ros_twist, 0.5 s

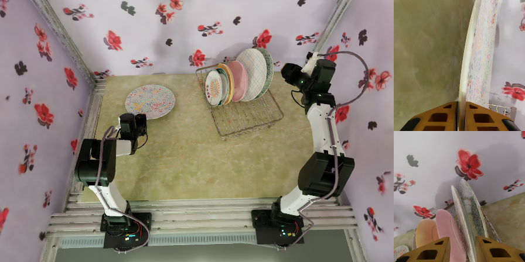R 511 -351 316, 92 21 -34, 1 -86 -52, 20. L 464 264 55, 86 -13 -50, 49 -9 87, 4. Camera -109 6 982, 47 0 -88, -2 -100 -2

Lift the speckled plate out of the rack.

right_twist: {linear: {x: 0.035, y: -0.008, z: -0.063}, angular: {x: -0.24, y: -0.07, z: 0.11}}
right_gripper: {position: 0.020}
left_twist: {linear: {x: -0.001, y: 0.000, z: -0.001}, angular: {x: 0.01, y: 0.00, z: 0.00}}
left_gripper: {position: 0.000}
